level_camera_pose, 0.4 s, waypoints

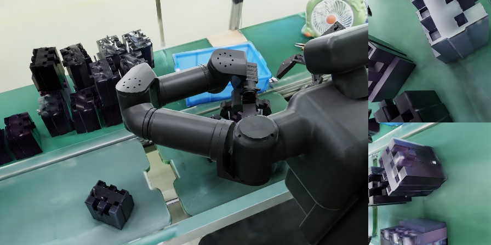R 341 820 801, -65 72 -24, 35 0 -94, 108. L 211 875 727, 19 94 29, -98 17 8, 108. Camera 1031, 0 78 63, 100 0 0
R585705450435572476535500406108 L553719432519594529402517508108

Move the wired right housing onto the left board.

L528724428500600502414501450108
